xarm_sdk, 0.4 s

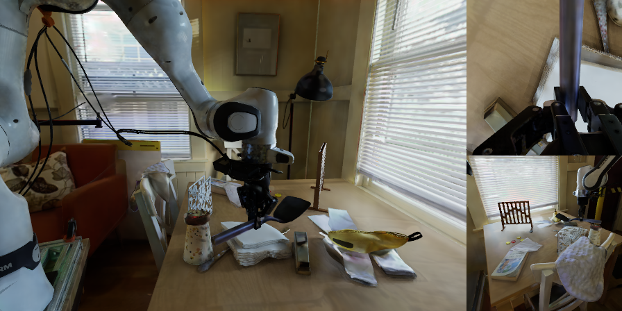R 534 -28 115, -4 -3 -100, -26 97 -2, 20. Camera 250 -526 424, 39 89 -21, 92 -40 1
arm.set_servo_cartesian([534.0, -27.9, 114.8, -179.1, -2.5, -165.1])
arm.set_gripper_position(191)

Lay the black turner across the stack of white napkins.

arm.set_servo_cartesian([561.4, 49.7, 76.8, -179.6, -4.9, -149.2])
arm.set_gripper_position(4)
